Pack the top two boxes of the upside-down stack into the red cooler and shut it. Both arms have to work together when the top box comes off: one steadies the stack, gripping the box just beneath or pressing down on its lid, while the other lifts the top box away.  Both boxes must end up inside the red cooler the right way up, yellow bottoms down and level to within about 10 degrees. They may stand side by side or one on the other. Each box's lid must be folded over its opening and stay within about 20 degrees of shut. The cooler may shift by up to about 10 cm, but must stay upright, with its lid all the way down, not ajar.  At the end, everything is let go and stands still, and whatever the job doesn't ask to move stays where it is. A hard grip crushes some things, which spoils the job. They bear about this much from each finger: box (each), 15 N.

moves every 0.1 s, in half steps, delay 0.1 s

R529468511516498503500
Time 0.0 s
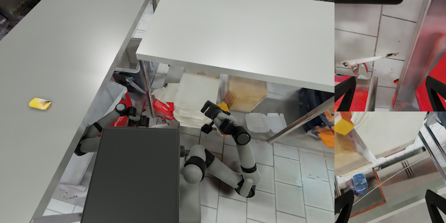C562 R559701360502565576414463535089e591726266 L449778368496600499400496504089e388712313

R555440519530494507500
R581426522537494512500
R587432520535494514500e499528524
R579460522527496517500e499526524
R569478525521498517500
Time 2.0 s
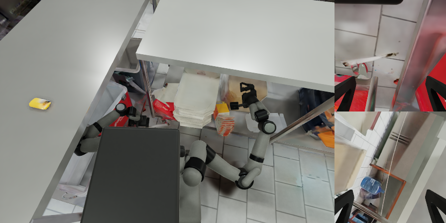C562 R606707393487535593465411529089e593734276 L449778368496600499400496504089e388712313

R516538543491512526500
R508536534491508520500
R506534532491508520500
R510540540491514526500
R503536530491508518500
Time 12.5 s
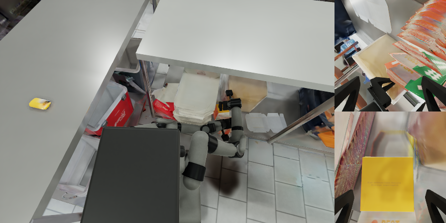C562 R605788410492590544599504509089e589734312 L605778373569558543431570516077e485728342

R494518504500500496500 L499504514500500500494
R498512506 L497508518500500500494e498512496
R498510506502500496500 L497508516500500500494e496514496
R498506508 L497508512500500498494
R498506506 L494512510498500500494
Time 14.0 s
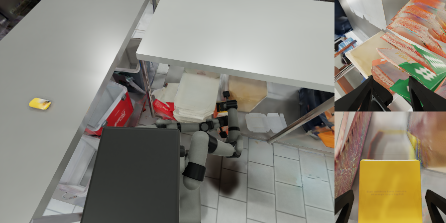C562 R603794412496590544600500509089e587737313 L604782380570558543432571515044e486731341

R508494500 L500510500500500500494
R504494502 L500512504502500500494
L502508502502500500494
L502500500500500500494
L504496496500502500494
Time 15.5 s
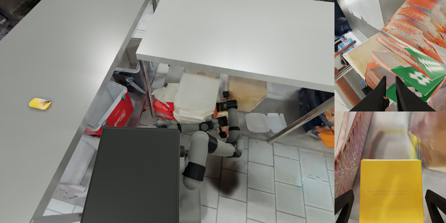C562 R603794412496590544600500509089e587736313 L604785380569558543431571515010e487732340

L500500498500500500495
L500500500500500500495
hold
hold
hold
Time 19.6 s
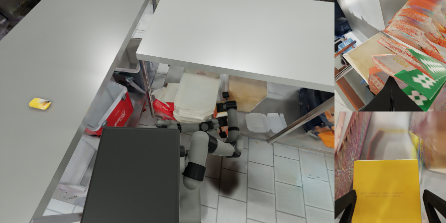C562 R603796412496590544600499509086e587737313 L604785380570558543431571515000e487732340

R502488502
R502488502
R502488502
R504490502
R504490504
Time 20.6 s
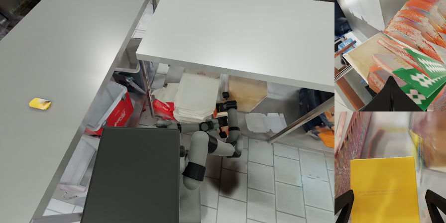C562 R603795412496590544600500509089e587737313 L604785380570558543431571515000e487732340

hold
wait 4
R500496500
R500492500
R494496502500496500500
R490500502500492500500
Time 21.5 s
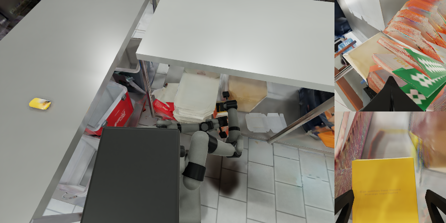C562 R603794412496590544600500509089e587736313 L604785380570558543431571515000e487732340

R486502503500490500500
R490504500500494500500
R496502502
hold
hold
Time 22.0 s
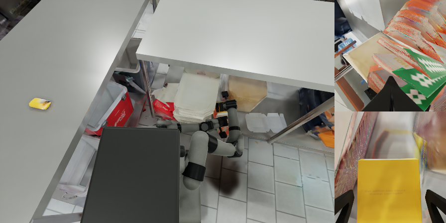C562 R602794412494590543599500513089e588735313 L604785380570558543431571515000e487732340

hold
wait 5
R498502500
R496504500500496500500
R498506500
R500506498
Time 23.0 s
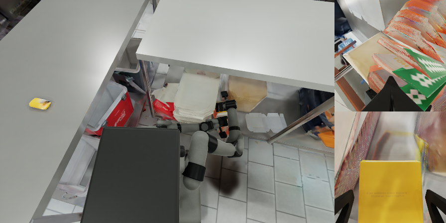C562 R601794413493590544599500515089e588735313 L604785380570558543431571515000e487732340

R506502498
R506500498
R506500498
R506500498
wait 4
R504498500498502506500
R508496500498502510500
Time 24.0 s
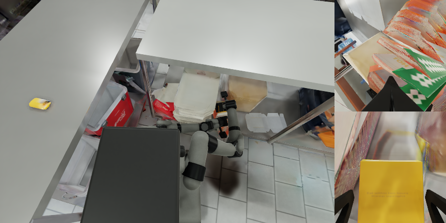C562 R601795412493590543599500515089e588735313 L604785380570558543431571515000e487732340

R504496502499500512500
R500494506500500510500
R498500504
R494504502
R490504500
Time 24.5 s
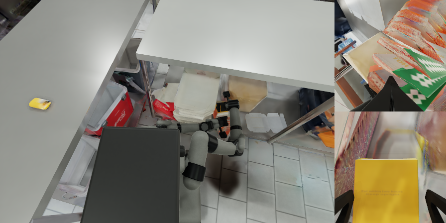C562 R603795412488590543599506514089e589733314 L604785380570558543431571515000e487732340

R488502499
R488504501500500498500
R492506500502500492500
R496506500501500488500
R494510498502500490500
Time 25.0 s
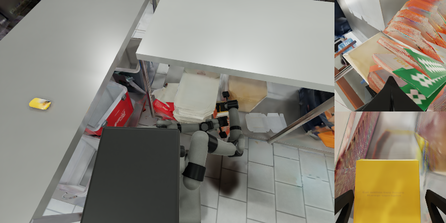C562 R602795412491590543599503515089e588734313 L604785380570558543431571515000e487732340

R498510498500500494500
R498510498
R500506500
R498504500
R496504500
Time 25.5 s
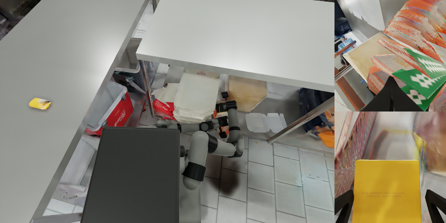C562 R603796412494590544599499515089e588735313 L604785380570558543431571515000e487732340

R496504500
R496504498
R496504498
R496502498
R496502500
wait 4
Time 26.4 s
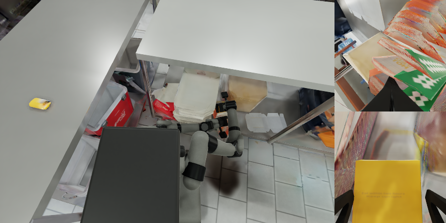C562 R602796413494590544599500515089e588735313 L604785380570558543431571515000e487732340

R502496500500502504500
R500494498498502508500
R500492498499502512500
R500490498497502514500
R500490500498502508500
R498490502
R498494500
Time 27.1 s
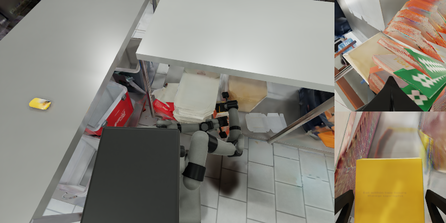C562 R601796412488590542599507514089e588734313 L604785380570558543431571515000e487732340

R500492502
R502494502
R502494502
R502494502
R502494502
hold
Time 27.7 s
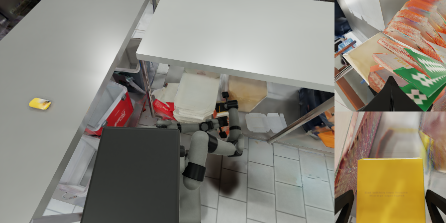C562 R601796412488590542599507514089e588734313 L604785380570558543431571515000e487732340

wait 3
R500502500
R500502500
R500504500
R498506500
R498506500
R498506500502498496500
R500506500502498494500
R500506498502500492500
R502504500502500490500
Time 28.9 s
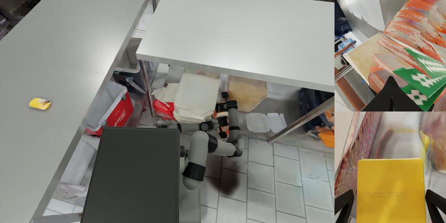C562 R601796412490590543599505514089e588735313 L604785380570558543431571515000e487732340

R500504500502500490500
R500504500
R498506498
R500506496
R500506496
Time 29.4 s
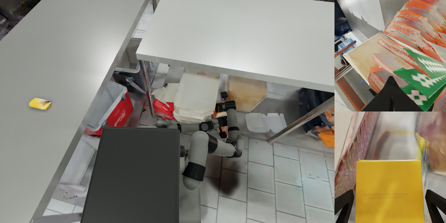C562 R601796412494590544599499514089e588736312 L604785380570558543431571515000e487732340

R500504498
hold
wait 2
R500502500500498500500
R500504502500496500500
R500502502500496500495
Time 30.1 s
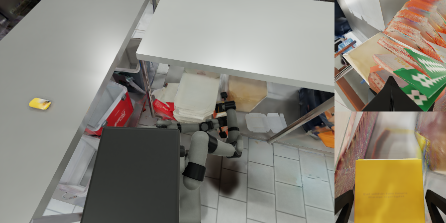C562 R601797412495590544599499514089e587736312 L604785380570558543431571515000e487732340

R498502502500498502495
R498498502500498502494
R498498502500498502494
R498498502500498502495
R498500502500498502507
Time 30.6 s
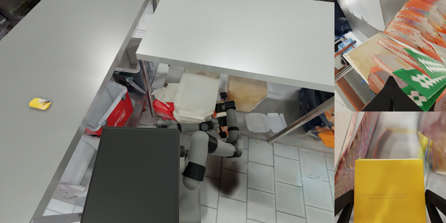C562 R600797412494590543599500515087e587736313 L604785380570558543431571515000e487732340

hold
hold
hold
hold
L496502500500496500500
L494504502500492500500
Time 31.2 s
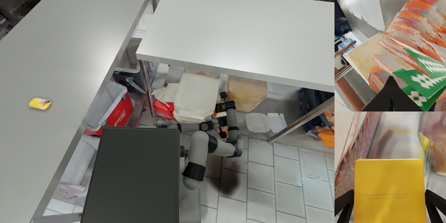C562 R600797412493590543599500516087e587736313 L604785380569558543432571515000e487732340

L492508502500490500500
L496504496500494500500
L498506496
L500506498
L500508500
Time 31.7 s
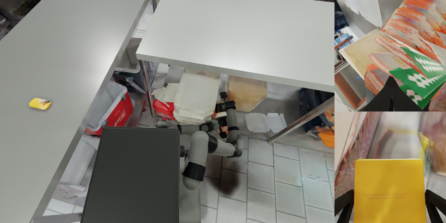C562 R600797412493590543599500516087e588736313 L603785381567558546431572511000e487733339

L498506500e498512494
Le498512496
hold
hold
hold
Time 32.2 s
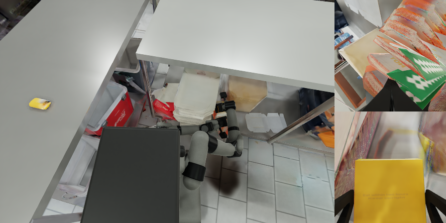C562 R600797412493590543599500516087e588736313 L603786381567557547431572511000e487734339

L500504502
L504506502
L508506502
L508502502
L506498502
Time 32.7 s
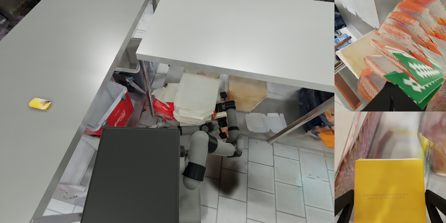C562 R600797413493590544599500516087e588736313 L603788381566558547430571511000e488734338

L504498502
hold
hold
hold
hold
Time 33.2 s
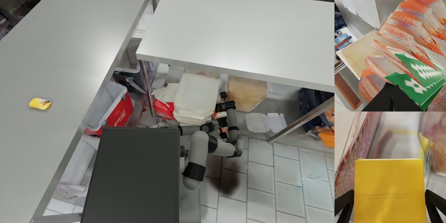C562 R600797413493590544599500516087e588736313 L604788381567558547431571511000e488734338

hold
R500488500
R500476500 L500502500
R500474498
R500468502 L498504502
R502466502 L498504502
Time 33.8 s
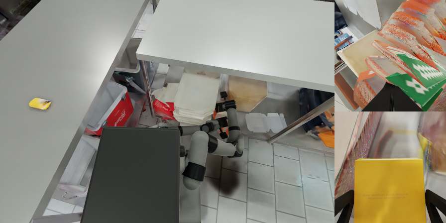C562 R600794412493590543599500516087e588735313 L604788381567558547431571511000e489734338

R500462502
R500464504 Le496514494
R500466504 Le496514494
R498466502 L502500494
R498460502 L498504496
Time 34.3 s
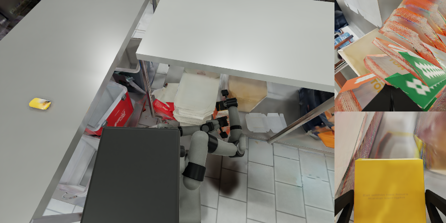C562 R601788411493590542599500515087e590732312 L604787382567557547432572511000e488735337

R496456506
R496456506
R496458506
R496470506
R498470502504500500500 L500498498
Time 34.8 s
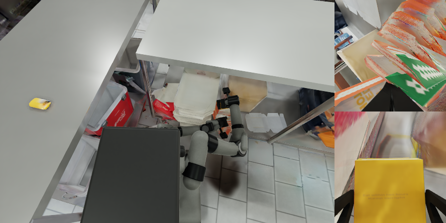C562 R601781411493590542599500515087e591730312 L604788381567557547431572511000e488736337

R500468498506500500500 L500494498
R504464494 L502492498e494514494
R506472490502500500500e515480487 L502490498e494514494
R504472492e515478487 L500492496
R512466493504500498500 L498494496
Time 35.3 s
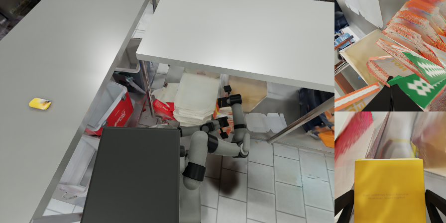C562 R601774410492589545599501516087e593728310 L604786381567557547431572512000e487738336

R508466496506500498500 L500494496
R508470492508500500500 L500494494
R505478486 L502492492
R507480484506500502500e513490475 L502492490
R505474486506498502500 L502492492
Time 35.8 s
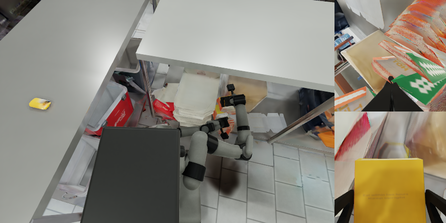C562 R603767409492587549599501516087e595726306 L605784379567558546431572511000e486739336

R513472487508500498500 L500494492
R509472488508500500500 L500494492
R503478486506498502500 L502492492
R505480486506498502500 L500496496
R505478488506498502500
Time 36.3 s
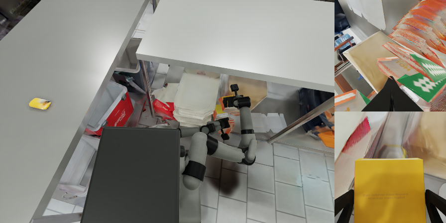C562 R606760405491584554599500516087e597725301 L605783377567558546431572511000e486739336

R505476488508498500500
R503476486508498500500 Le500508494
R503476486508498502500e505494476 Le500508494
R503478488506498502500e505492478
R507478488506498500500
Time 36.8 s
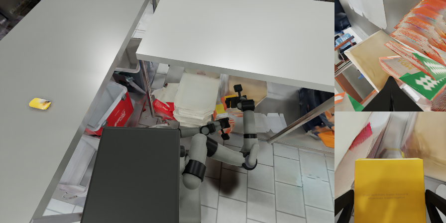C562 R608754402489580559599501516087e598726295 L605782377567557547431572511000e485740336

R507476488506498500500
R505476488506498500500
R505476488508498500500
R505476486508498502500
R507478486506500502500
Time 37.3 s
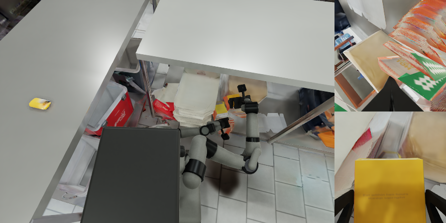C562 R610747399488576564599501517087e598726291 L605783377567557547431572511000e485740336

R505478488506500500500
R506478490506498500500
R502486492
R504490492504500500500
R506484492
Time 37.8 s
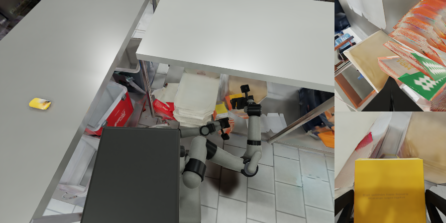C562 R611743396487573567598501518087e598727288 L605783377567557547431572511000e485740336

R506480492506500500500e501496486
R502486494
R504492494504500500500 Le500508494
R508488494 Le500510492
R506488494504500500500
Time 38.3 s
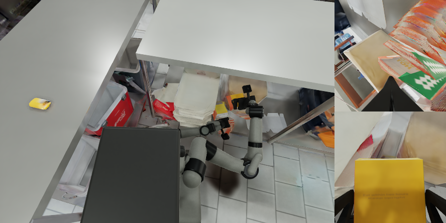C562 R612739394487571569598501518087e598726286 L605782377567557547431572511000e485741335

R504490496
R504490496504500500500
R506488496
R504488496
R504490496504500500500
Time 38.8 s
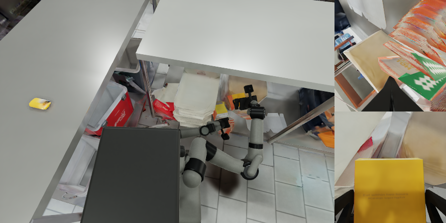C562 R613737393487570570598500518087e598727285 L605783377567557547431572511000e485741335

R504490496
R504490496
R504490496504500500500
R506490496
R506490496504500500500
